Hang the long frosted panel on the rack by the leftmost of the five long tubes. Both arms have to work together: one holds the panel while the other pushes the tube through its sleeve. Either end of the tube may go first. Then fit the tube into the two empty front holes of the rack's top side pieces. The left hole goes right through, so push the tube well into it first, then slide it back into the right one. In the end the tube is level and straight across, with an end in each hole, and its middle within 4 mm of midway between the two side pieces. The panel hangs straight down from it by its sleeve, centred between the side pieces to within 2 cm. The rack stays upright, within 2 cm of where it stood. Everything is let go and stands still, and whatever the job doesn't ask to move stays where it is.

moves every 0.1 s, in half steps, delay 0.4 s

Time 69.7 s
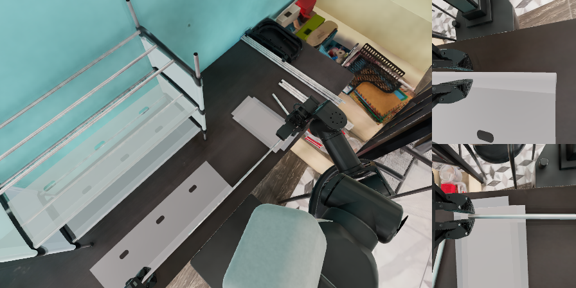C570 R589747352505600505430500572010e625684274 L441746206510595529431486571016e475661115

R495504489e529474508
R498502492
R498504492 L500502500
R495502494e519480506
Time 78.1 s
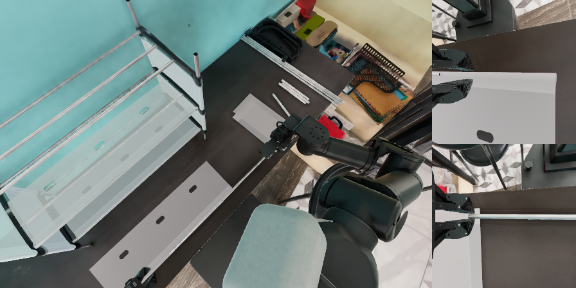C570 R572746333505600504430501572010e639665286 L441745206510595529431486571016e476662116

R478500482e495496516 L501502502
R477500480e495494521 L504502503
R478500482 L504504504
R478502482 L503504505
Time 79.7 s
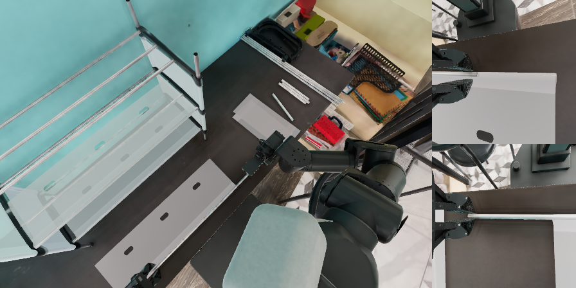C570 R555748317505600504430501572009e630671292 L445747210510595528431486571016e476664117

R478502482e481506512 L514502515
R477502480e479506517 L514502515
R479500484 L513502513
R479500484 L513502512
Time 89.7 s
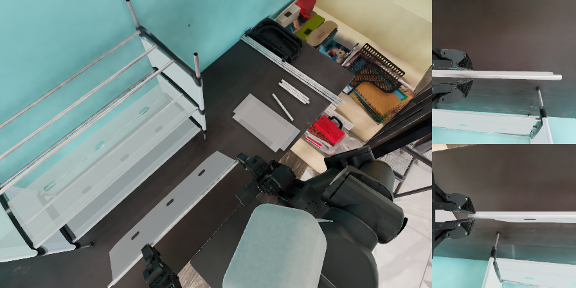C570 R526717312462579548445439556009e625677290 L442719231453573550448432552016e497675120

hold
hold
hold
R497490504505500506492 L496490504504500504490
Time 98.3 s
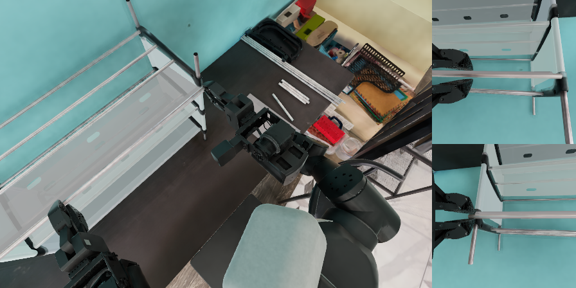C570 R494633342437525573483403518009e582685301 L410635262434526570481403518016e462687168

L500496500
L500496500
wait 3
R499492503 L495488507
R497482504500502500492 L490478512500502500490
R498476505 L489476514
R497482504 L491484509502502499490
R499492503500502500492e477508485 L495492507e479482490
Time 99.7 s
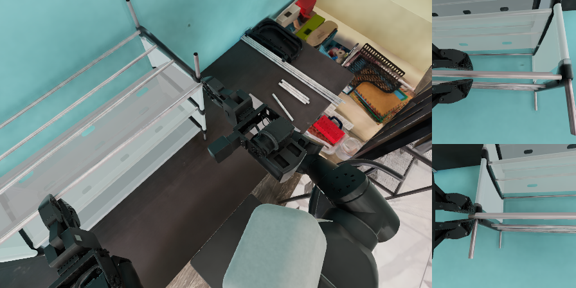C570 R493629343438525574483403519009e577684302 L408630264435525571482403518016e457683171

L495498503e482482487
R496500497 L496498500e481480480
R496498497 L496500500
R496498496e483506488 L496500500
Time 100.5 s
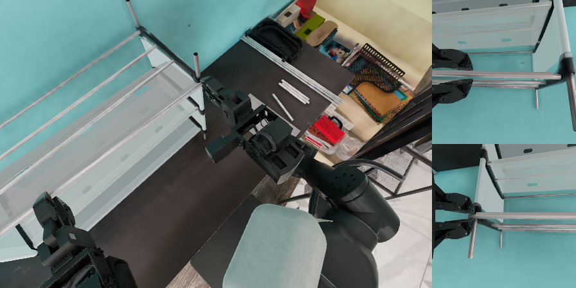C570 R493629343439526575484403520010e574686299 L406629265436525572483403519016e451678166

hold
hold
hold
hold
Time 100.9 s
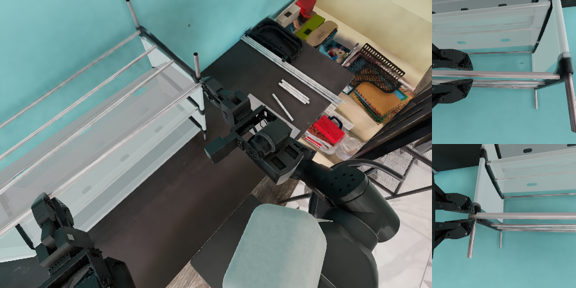C570 R493630343439526575484403520010e573686298 L405629265435525572483403519016e450676165

hold
L500502500
hold
R499502498
L499502498e489486483
R499502498 L499504498e487482479
R499504498
hold
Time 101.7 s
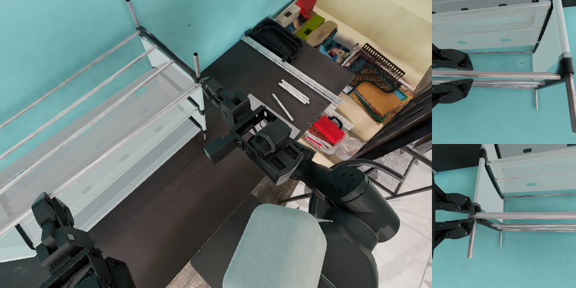C570 R493630343439526575484403520009e572686297 L406629265436525572483403519016e450676165

L499504498
R498500496 L496502497e488482481
R498498496 L496500497e485478479
R500496500 L499496498
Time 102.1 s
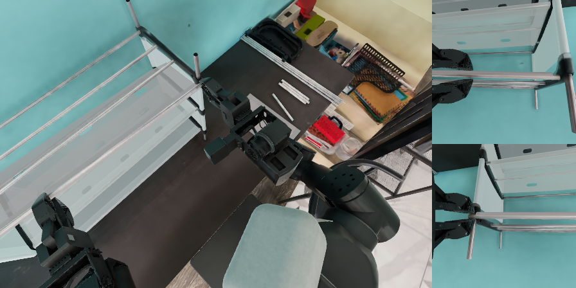C570 R492630342439526575484403520010e573687297 L406630265436525572483403519016e449674162

R500496500 L499498498
hold
hold
hold
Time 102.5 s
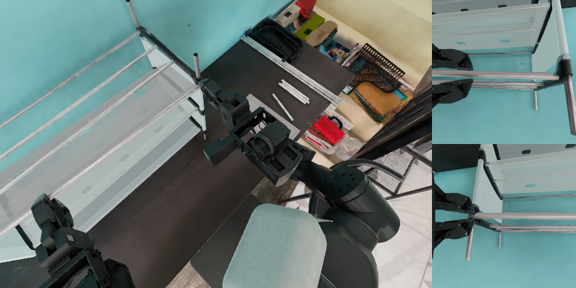C570 R492630342439526575484403520010e572687297 L405630265436525572483403519016e448672161

hold
hold
hold
hold
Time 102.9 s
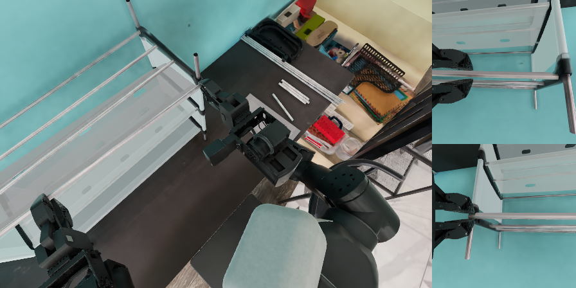C570 R492630341439526575484403520010e572687297 L405629264435525572483403519016e447672160

hold
R499498498 L496500497
R496498497 L496500496
R494500496 L495498494
R496500496 L495498494e494486483
R495500494 L494498492e492482479
R495500494 L495498494
R496500497 L496498497
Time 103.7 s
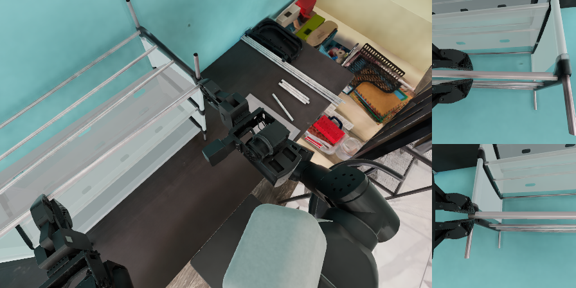C570 R491630341439526575484403520009e571687297 L405630264436525572483403519016e447671159

hold
hold
hold
hold
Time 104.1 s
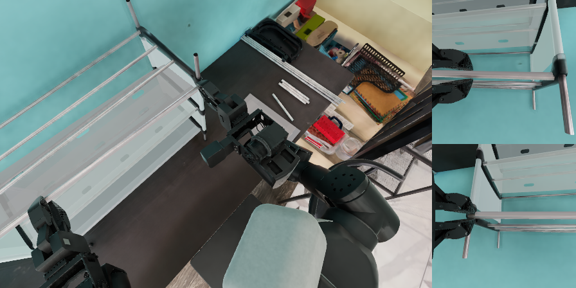C570 R491630340439526575484403520009e570687296 L404630263436525572483403519016e446669156

R498500496 L497498499
R496500496 L496500497498502501490
R496502497
hold
R499500498500502500540
R499500498500502500540
R499502498500500500540
R500502500500500500528
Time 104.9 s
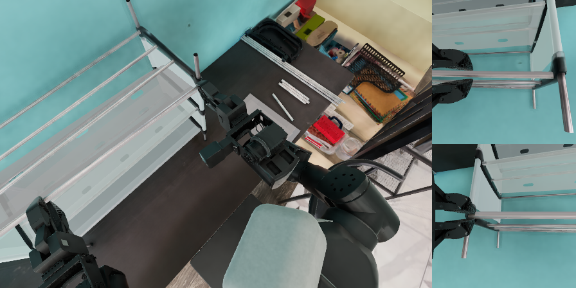C570 R490630340439526575484403520009e569687296 L403629263436525573484403520016e446669155

R501500502500500500516
R500500500500500500507
hold
hold
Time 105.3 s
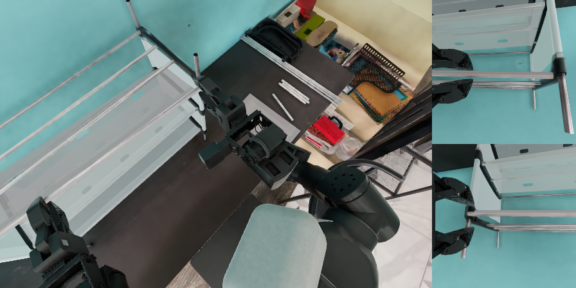C570 R490630340439526575484403520051e569687296 L403630263436526573484403520016e446669155

hold
hold
R496504496
R492510493
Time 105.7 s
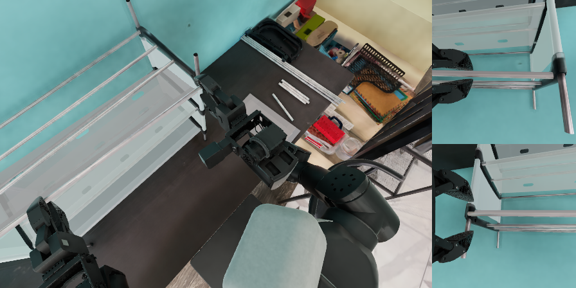C570 R490630340440526575484403520062e569687296 L403630263436526573484403520016e446669155

R491514491498500501500
R491512491 Le491486491
R489510492 Le491482491
R494508496
R494504496498500501489
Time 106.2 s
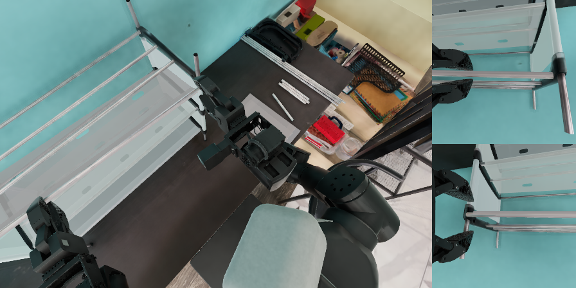C570 R489631339440525576484403520062e569687295 L403630263436526573484403520016e446669155

R491502496498500501489
R491500496500500500491e493494508
R492498497e495492512
R492498497 Le492486493
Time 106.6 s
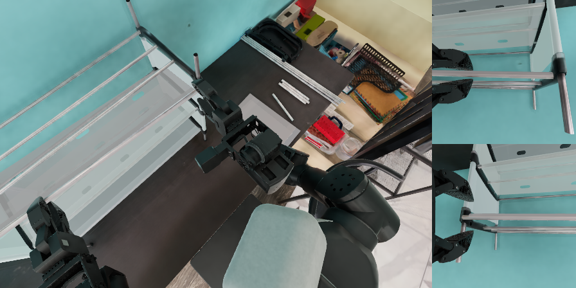C570 R488632338440526575485403521060e568688293 L403630263436526573484403520016e445667154

R491500496 Le492484493
R491498496
R491498496
R492498497
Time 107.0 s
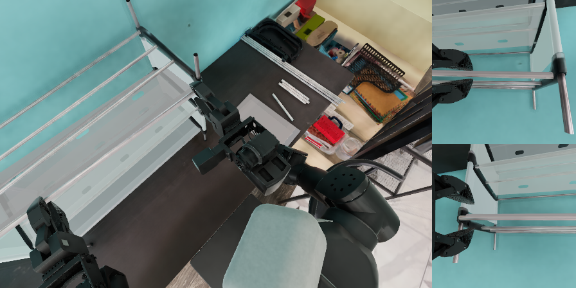C570 R486632337440526575485403521051e567688293 L403630263436526573484403520016e445667154

R492500497
R494498496
R493498495
R491498496
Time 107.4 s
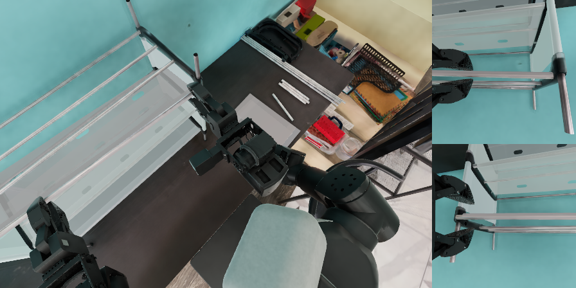C570 R485632336440526575485403521051e565688293 L403630263436526573484403520016e445666153

R495500498500498500460e497494508 Le494490496
R497500499500500500460e501494511 Le494490496
R500498500500500500460
R500498500500500500479
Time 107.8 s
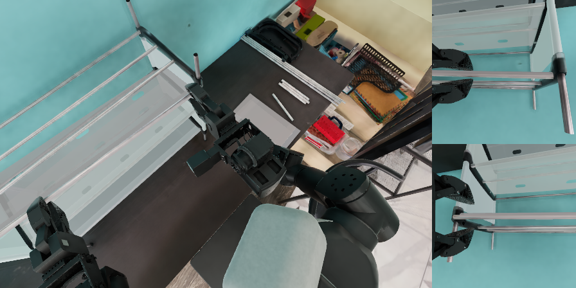C570 R483632335440526575485403521051e564687293 L403630263436526573484403520016e444665153

R500500500499500498485
R500500500500500500485
R498500501500500500486
hold
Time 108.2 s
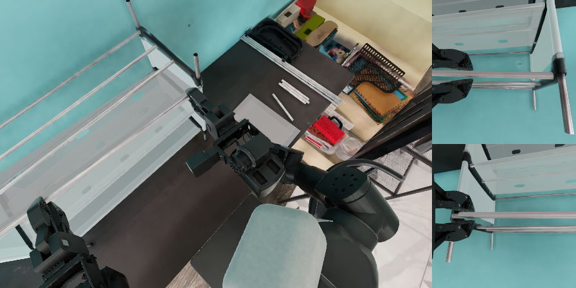C570 R483632335439526575485403521016e564687294 L403630263436526573484403520016e444664152

hold
hold
hold
R494496505500498500490 L498498501500498500490
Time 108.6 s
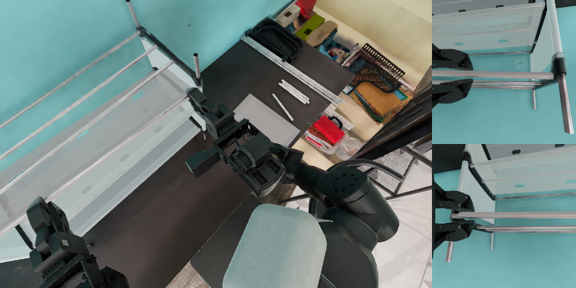C570 R483632335440526575485403521016e564687294 L403630263436526573484403520015e444664152

R489492510 L497498504500496500490
R490488512502496499490 L498496505
R495490507 L500498504
R495492507 L499498503502498499490
R494492510 L499498503
R492492511502498499490 L498498505e492490506
R494492510e504490518 L498498505502498499490e489488505
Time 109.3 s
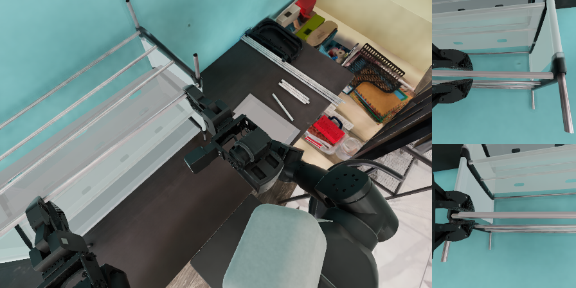C570 R481631337438526574484404521016e563685296 L403630263435526571483403520015e443664154

R495494507 L499498503
R495494507502498499490 L499498503500498500490
R496496506
R498498505 L500500504
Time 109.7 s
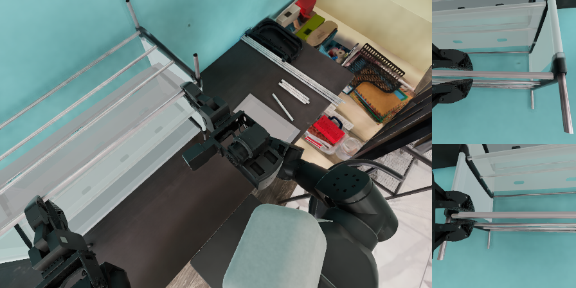C570 R479630339437526573483404520016e563684297 L402629264434526571482403519016e442663155

R496498506 L499500503500498500490
R495498507500498500490 L499500503e491488504
R495498507 L500500504e490486503
R496498506 L499500503500498500490
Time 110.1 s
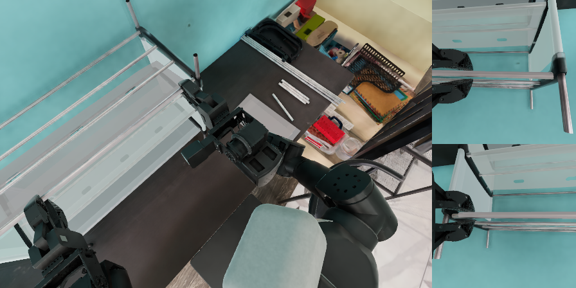C570 R478629340437526573482404520016e563683299 L402629264434526570482403518016e441662156

R498498505e506494513
R497498504e509492513 L499500503
R497498504
R500498504 L502500504
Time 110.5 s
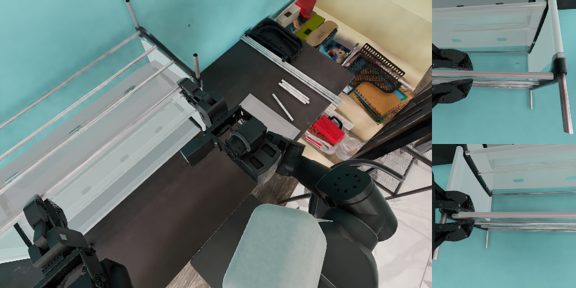C570 R477629341436526572482404520016e563682300 L402629264433526569482403518016e441661156

R504500507 L503500505e489484505
R505500506 L505500506e489484505
R504500504 L505500506
R504500503 L504500503
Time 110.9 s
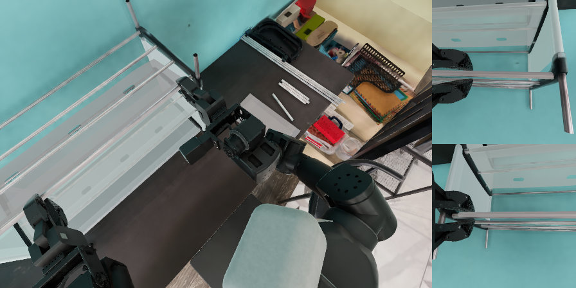C570 R477629341436526572482404520016e564681302 L402629264432526569481403518016e440661157

hold
hold
hold
R504502498
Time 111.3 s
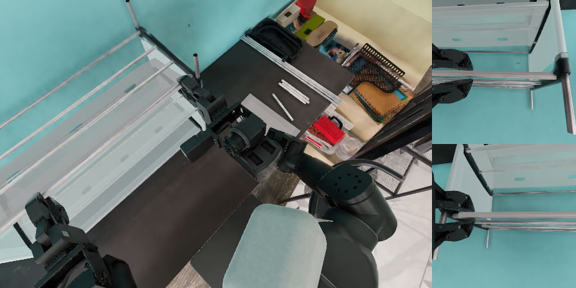C570 R477629342436526572482404519015e565681302 L402629265432526569481403518016e439659157

R505502497 L503500501
R504502498
R503502501
L503500501
R503502501 Le494486496
Le493484495
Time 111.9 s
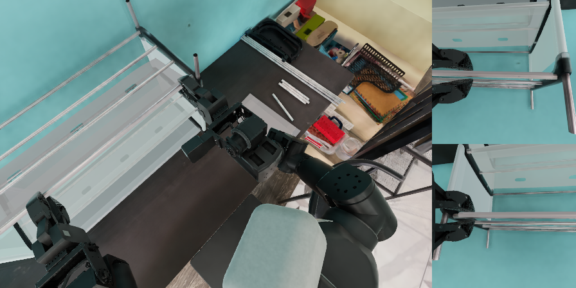C570 R478629342436526572482404519015e565681302 L403629265432526569481403518016e439659157

R503504501 L503500501
hold
L501500502
R501502502 L501500502498500501490
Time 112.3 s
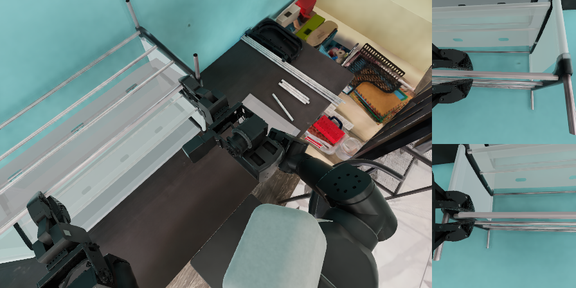C570 R478629342436526572482403519016e566682302 L403629266432526569481403517016e439658157

L501502502
R501504502
R500504500498498501490 Le495486494
Le493484495
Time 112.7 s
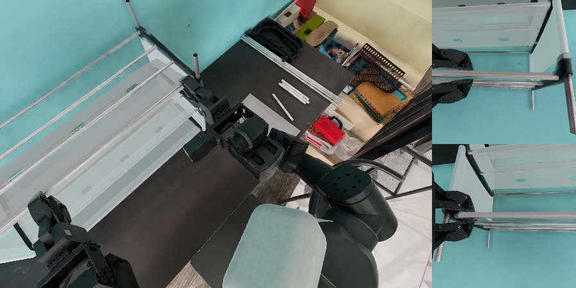C570 R479630343436526572482403519016e566682302 L403629266432526569481403518016e438658157

R500502500
R500502500
hold
hold
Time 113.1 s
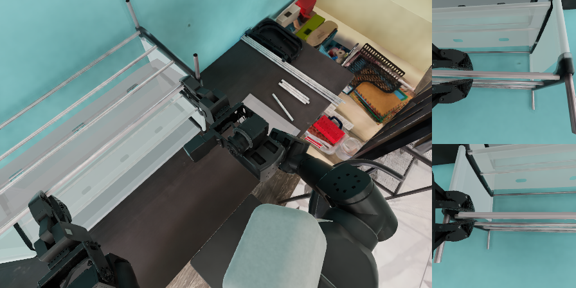C570 R479630343435526572482404520016e567682302 L403629266432526569482403518015e438656157

hold
hold
hold
hold
R500498500
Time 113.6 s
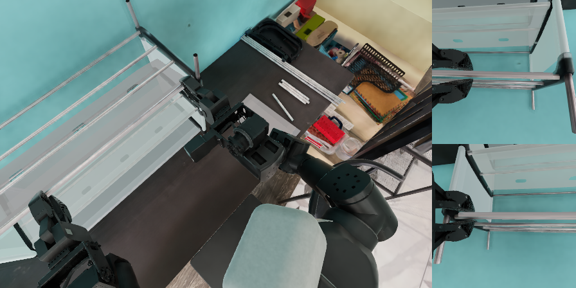C570 R479631343435526572483404520016e567682302 L403629266432526569482403519015e437656157

R500496500
R500494500
R500494500
R501494502503502501490 L500500500
R501496502 L501500502
R501496502
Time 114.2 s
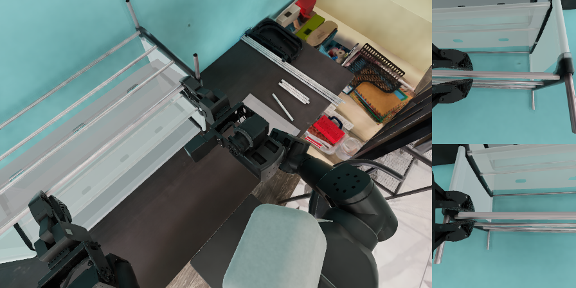C570 R479630343435527571482404520016e567682302 L403629266432526569482403519015e437655157

R502496504 L503500501
R502496504 Le496488500
R504498503 L502500504e495486498
hold
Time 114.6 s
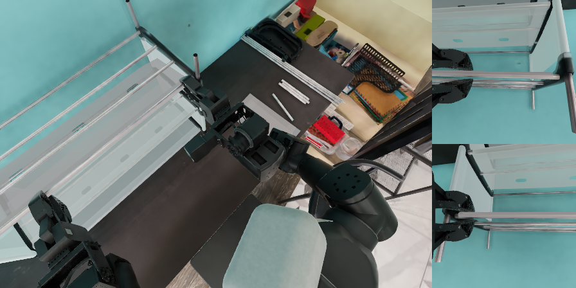C570 R479630343435526572483403519016e567682302 L403629266432526569482403519015e437655157

L504500503
hold
hold
hold
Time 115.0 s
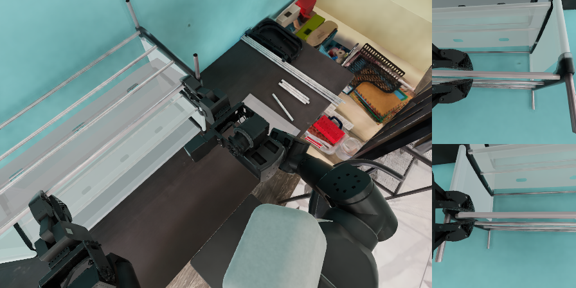C570 R479630343436526572483403519016e567682302 L403629266432526569482403518015e437654157

hold
hold
hold
hold
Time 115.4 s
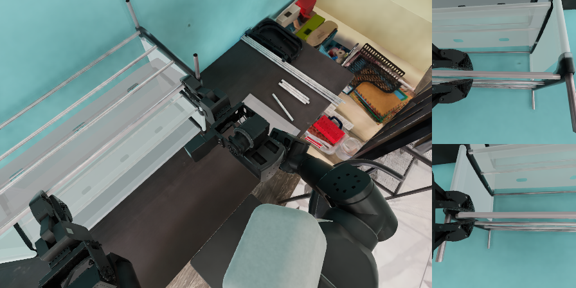C570 R479630343436526572483403519016e567682302 L404629266432526569482403519015e437654157

L500502500
R500502500
R500502500499498498514 L500502500500500500514
R500502500499498498508 L500502500500500500508
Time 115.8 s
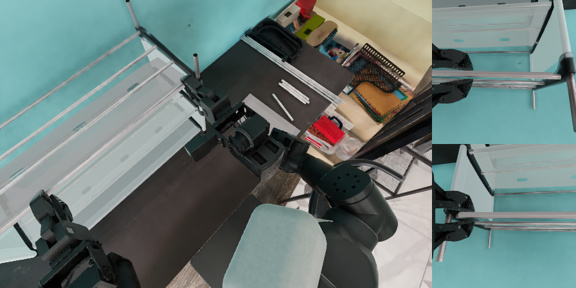C570 R479630343436526572483403519016e567682302 L404629267432526569482403518015e436654157

R500500500500500500505 L500502500500500500506
hold
hold
hold
R500500500500500500510 L499502498500500500510
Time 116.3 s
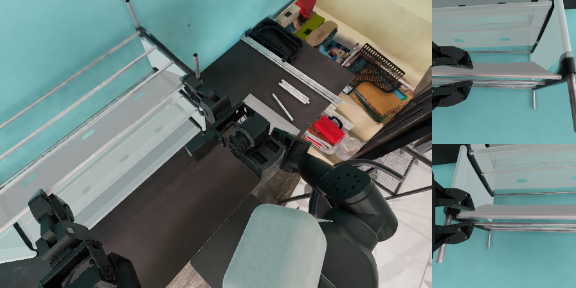C570 R479630343435526572482403519023e568682303 L404629267432526569482403518023e437654157

R500500500500500500510 L499502498500500500510
R500500500500500500507 L500500500500500500507
hold
hold
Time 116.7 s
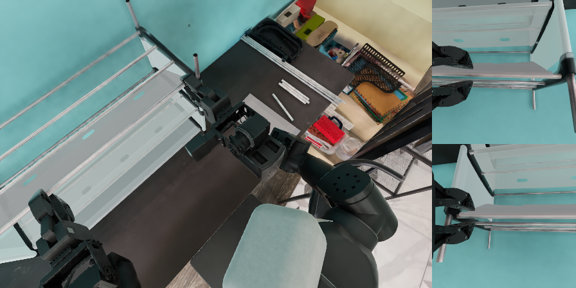C570 R479630343436526572483403519024e568682303 L404629267432526569482403518024e437654157

hold
hold
R500500500500500500515 L500502500500500500515
R500500500500500500515 L500502500500500500514
